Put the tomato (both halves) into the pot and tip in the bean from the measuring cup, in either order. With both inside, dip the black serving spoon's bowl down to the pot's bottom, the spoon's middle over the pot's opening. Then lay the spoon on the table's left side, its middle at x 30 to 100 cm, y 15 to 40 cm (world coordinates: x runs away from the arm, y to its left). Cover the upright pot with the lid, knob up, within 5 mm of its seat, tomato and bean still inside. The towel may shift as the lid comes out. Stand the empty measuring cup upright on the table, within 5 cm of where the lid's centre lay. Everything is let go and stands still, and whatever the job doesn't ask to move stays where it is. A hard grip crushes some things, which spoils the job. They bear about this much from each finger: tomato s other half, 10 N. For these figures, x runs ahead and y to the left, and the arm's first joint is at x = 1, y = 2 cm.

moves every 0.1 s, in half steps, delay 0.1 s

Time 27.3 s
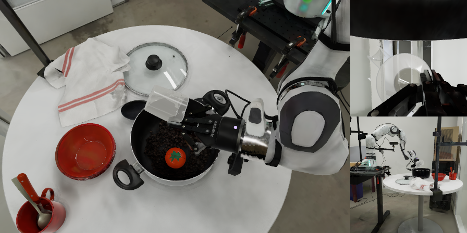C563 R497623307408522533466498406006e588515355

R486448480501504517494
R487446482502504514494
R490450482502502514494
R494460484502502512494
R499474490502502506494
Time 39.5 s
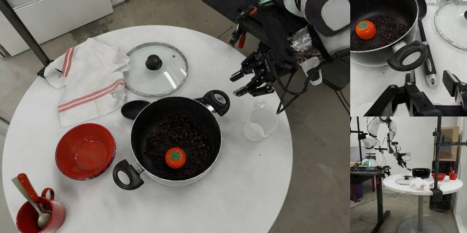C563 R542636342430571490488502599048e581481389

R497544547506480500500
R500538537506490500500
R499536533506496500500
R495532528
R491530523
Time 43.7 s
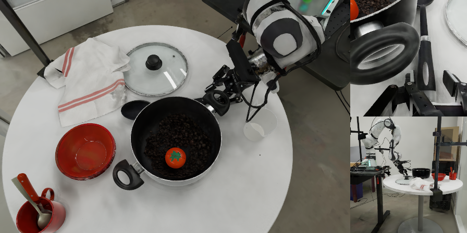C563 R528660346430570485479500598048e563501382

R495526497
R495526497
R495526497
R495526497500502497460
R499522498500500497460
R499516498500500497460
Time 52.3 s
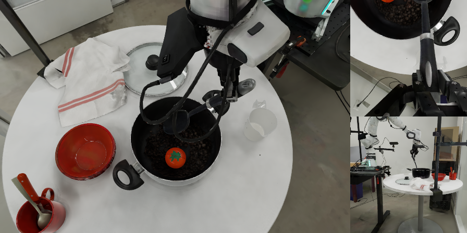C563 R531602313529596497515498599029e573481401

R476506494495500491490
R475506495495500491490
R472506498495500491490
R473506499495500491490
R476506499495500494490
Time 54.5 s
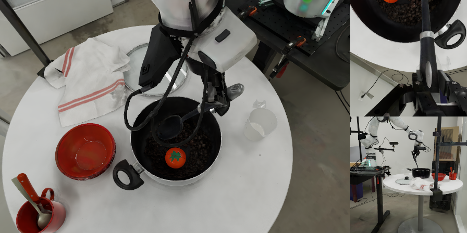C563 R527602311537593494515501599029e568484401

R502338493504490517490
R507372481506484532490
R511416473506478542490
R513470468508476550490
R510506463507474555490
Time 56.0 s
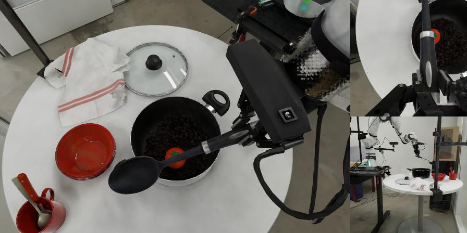C563 R531604287466594490470499595029e579482390

R508592462488482529490
R509590464488482526490
R505588462488484523490
R502586459488484523490
R500588456487486522490
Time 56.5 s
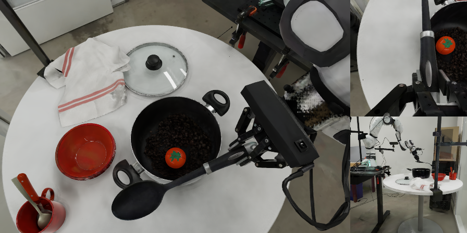C563 R533621283453586481460498592029e577490380

R501590455487486522490
R501592455485484520490
R502594456487484519490
R501594457487486519490
R501594460487486519490
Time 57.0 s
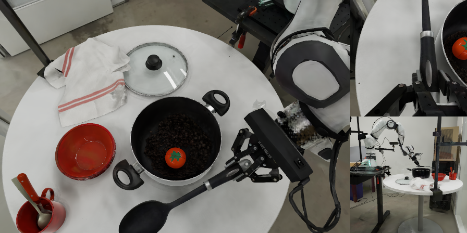C563 R534639278445579471453499588029e576502369

R498586463489488517490
R499576467490490516490
R497562471492490512490
R495538475493492511490
R495528481494494508490
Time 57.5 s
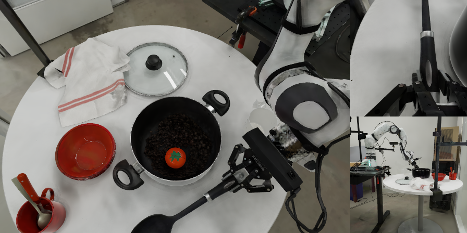C563 R535654275442574466449499586029e574513362

R494522484495496507490
R494520487495496507490
R495520488495496507490
R497520490495494507490
R498518488497494505490
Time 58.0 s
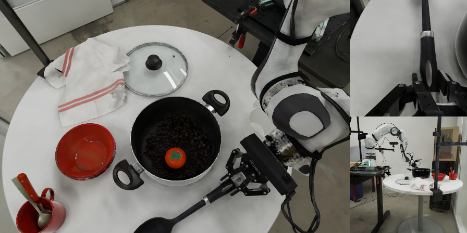C563 R535659274441573465449500586029e574518360

R498518488497496505490
R498516488497496505490
R498512488497496505490
R498506491495496504490
R498500491495496504490
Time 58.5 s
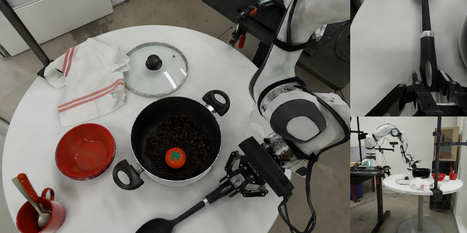C563 R535662274441573465449499586029e573521359

R498496491497494505490
R498496491497494505490
R498496491497494505490
R498498494495496504490
R499498496
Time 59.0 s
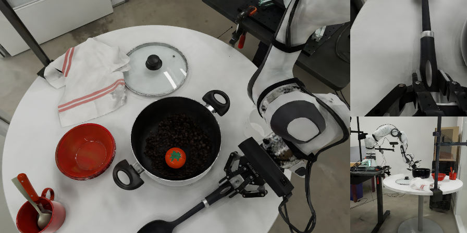C563 R534662273440571463447500585029e574521359

hold
hold
hold
hold
hold
R501500502502500499520
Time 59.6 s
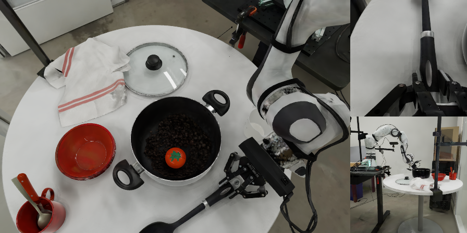C563 R534662272440571462447500585029e575521358

R501500502502500499520
R501500502502500499520
R501500502502500499515
hold
hold
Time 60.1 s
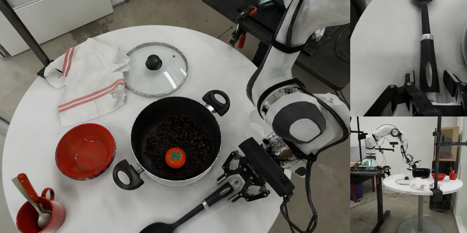C563 R534662272440570462447500585049e575521359

R503502503
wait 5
R517480514
R533460524
R551422536
R563388544
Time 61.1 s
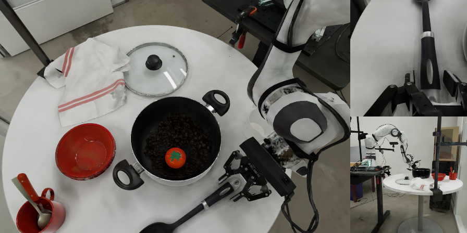C563 R537661273441572462447501585049e576517360

R552350550
R538328557503502503500
R521364553
R501382564504504499500
R486402577506506495500
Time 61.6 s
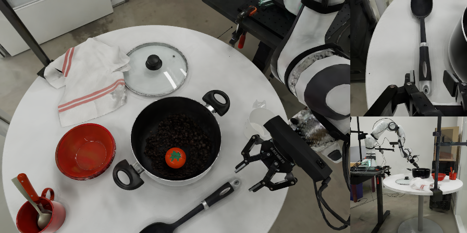C563 R543638277441572463447501585049e581501367

R469424591508508491500
R457434598509510489500
R454448604511510488500
R455460605510510487500
R460470604510510487505
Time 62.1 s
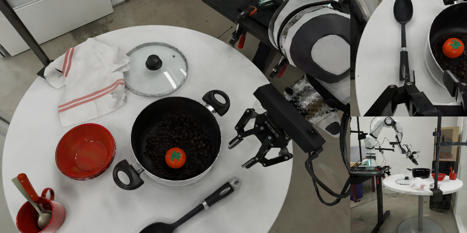C563 R535628290446578469452501588049e581490377

R461476606510512487505
R461480603510512487506
R461482603508512485500
R461484603508510485500
R461488603508510485500
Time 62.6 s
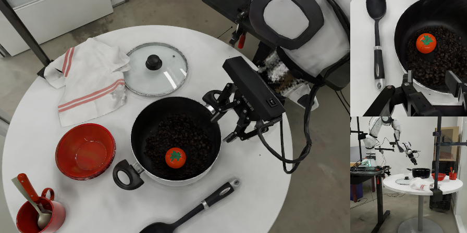C563 R525627306452585477458501591055e578486384

R461492603508510485500
R463496602508512485500
R464500600508512485500
R466502599507512484500
R467504598507510484505
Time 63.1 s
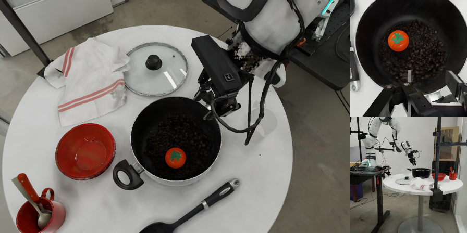C563 R516629321460590484465501594055e573485391

R467504598507510484505
R469506597507510484507
R472508597507510484500
R475510591506510482500
R476512590506510482500
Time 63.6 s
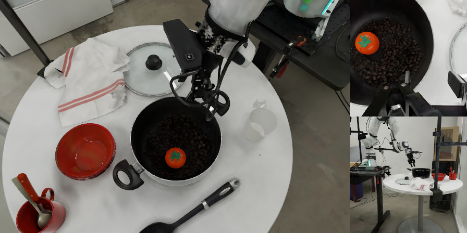C563 R505631337468594490471500596062e568485398

R476514590506510482500
R475518591507510481500
R476522590507510481500
R475526586508510478500
R477530582508510478505
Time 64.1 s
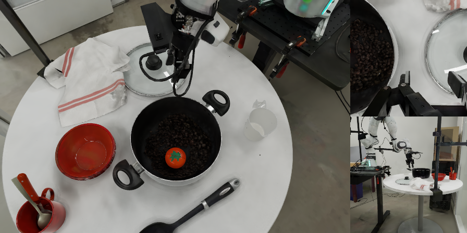C563 R497632354477597494478501598062e563485409

R475532579505510478505
R468532574505510478506
R464532572505510478500
R463530565503508479500
R468528555503508482500
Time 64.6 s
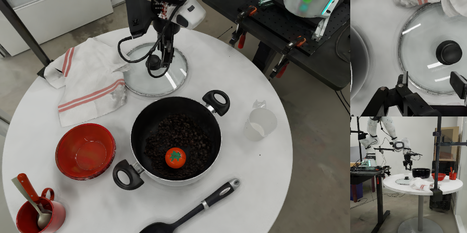C563 R489636370488599498485500599068e558488418

R475526542501506483500
R488522523501504486500
R493518516503502487500
R496516514501502489500
R496514514501502489500
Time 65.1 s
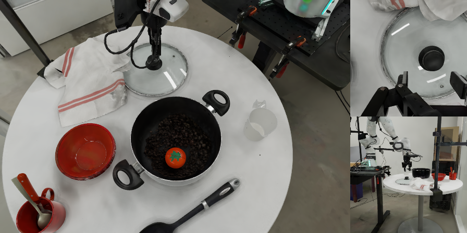C563 R484638377494600499488500599068e554491424

R497514515501502489500
R499514514501502489500
R499514511501502489500
R498512510502502490500
R498512510502502490500
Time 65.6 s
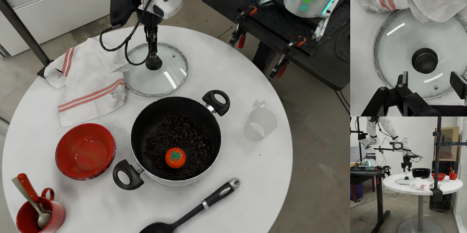C563 R482639381496600500490500599068e553492426

R501512504501502492500
R506510500501500492500
R509510498499500493500
R510508497499500493500
R510508497499500493500
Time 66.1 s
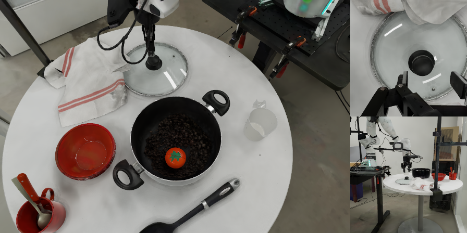C563 R481639382497600500490500600068e552493426

R510508497500500494500
R507508496
R505506496
hold
hold
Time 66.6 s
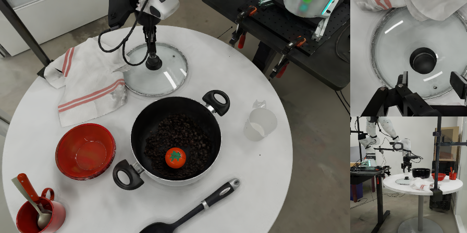C563 R483641382500600500490500600068e551494427

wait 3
R500528503
R498558501
R498586501
R493606501
R489588496
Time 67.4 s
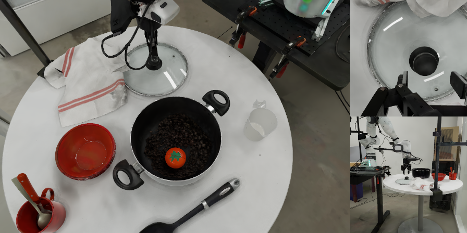C563 R484649383502600500489501599068e548498427

R489564493
R486532493
R486510496502502506500
R486498499504502507500
R490496501504502507500
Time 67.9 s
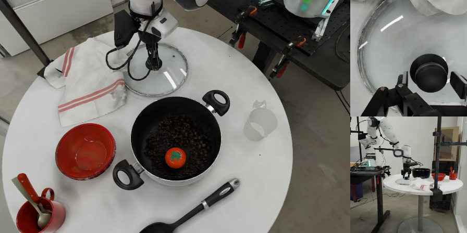C563 R483657382503600498490502599068e543505427

R493498501505502506500
R494500500504502505500
R496498501504500505460
R496498501501500504460
R497498503501500504460
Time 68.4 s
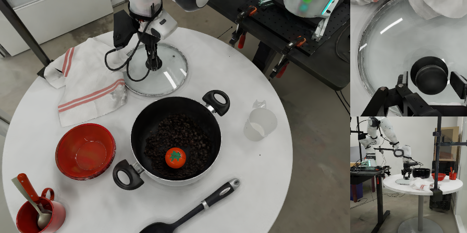C563 R483657381501600500490500599053e543506426

R500496503501500502460
R503496503500500500460
R503496503500500500460
R503496503500500500460
R503496503
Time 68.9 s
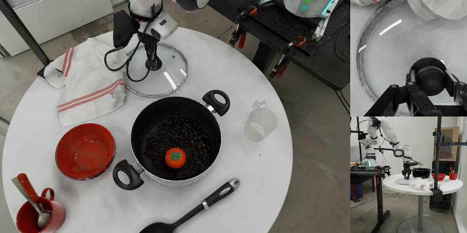C563 R482657381500600500490500600046e544505425

R503496503
R503496503
R503496503
R528482505
R553466508
R576452510
R590438511
R583404509
R575376505
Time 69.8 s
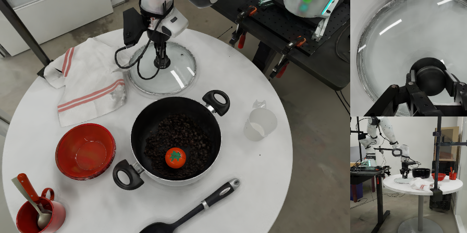C563 R493653382501600500490500600046e549498425

R551346489
R533328477
R522330464
R516340450
R514370439
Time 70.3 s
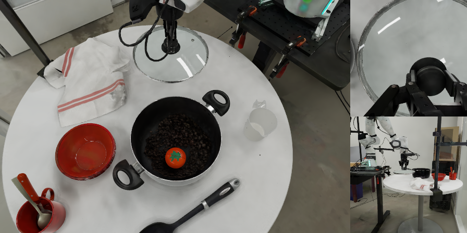C563 R498628377500600499492500600046e563483426

R513398432
R510426421
R505444415
R497458403
R492464391
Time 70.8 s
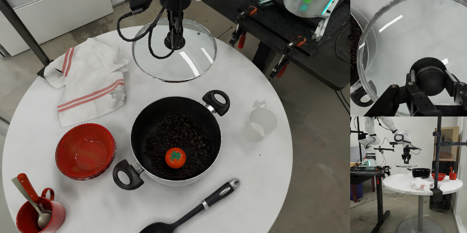C563 R501616365499600501490499599046e572477422

R492472381
R490482376
R488494374496500495490
R484502375496500495490
R481508378496500495490
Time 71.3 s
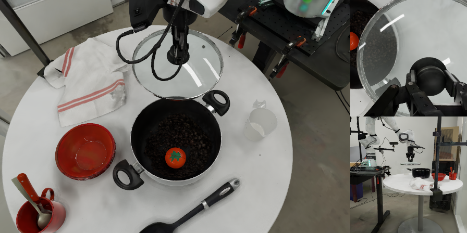C563 R503613347498600501490498599046e569479416

R478510380498500494490
R478510380498500494490
R477508379
R478508377
R479508379
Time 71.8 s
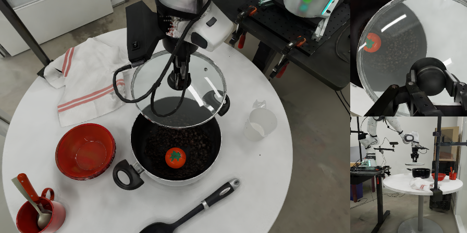C563 R503615329499600501490499599046e562486409

R480504407
R482506416
R481508425
R482508429
R483506436
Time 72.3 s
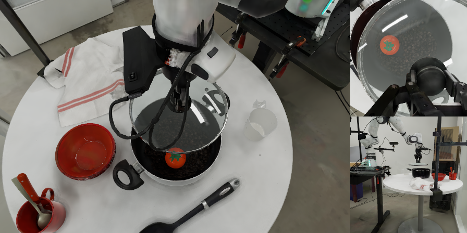C563 R503617316499600501489499599046e558492403

R485508445
R484510453
R484512459
R485512460
R486510462
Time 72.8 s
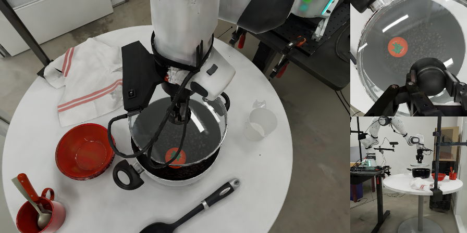C563 R503620311499600501489499599046e556496400

R486510462
R488508463
R487506466
R488502471
R488500473
